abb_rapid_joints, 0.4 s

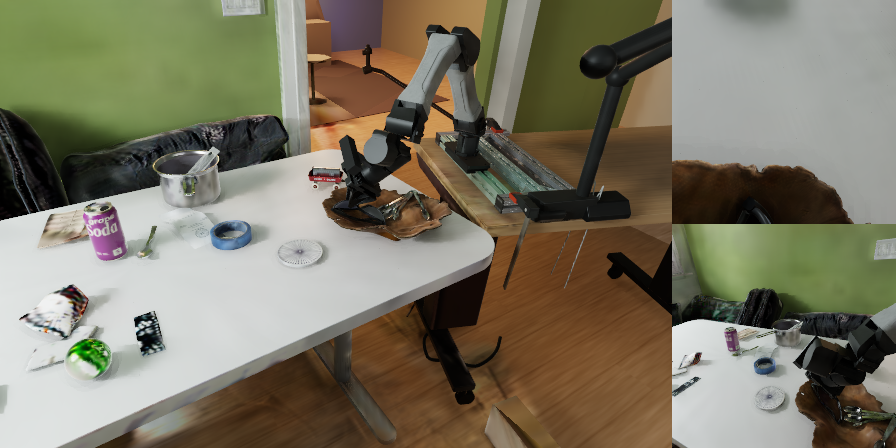R joints 44 126 84 -23 42 21, 395 236 59, 69 -27 -67, 5 -91 42, 20. Camera 566 1168 566, -12 -85 -52, -99 14 0
MoveAbsJ [43.8,126.2,83.6,-22.6,42.3,21.4], vmax, fine, tool0;
g_MoveTo 20.3;

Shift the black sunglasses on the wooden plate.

MoveAbsJ [43.8,126.2,83.6,-22.3,42.3,21.3], vmax, fine, tool0;
g_MoveTo 15.9;
